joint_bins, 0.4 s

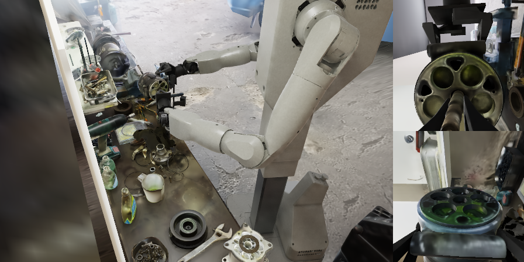R joints 12 -35 0 93 -118 -34 12, 564 -321 220, 81 58 -1, -1 1 -100, 79. L joints 29 19 -58 -77 -65 -34 -14, 549 -192 225, 15 -99 -1, 4 1 -100, 14. Camera 474 1092 1059, -6 -76 -64, -100 7 0

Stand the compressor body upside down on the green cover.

145 123 116 138 126 125 131 255 128 128 127 130 129 127 132 0
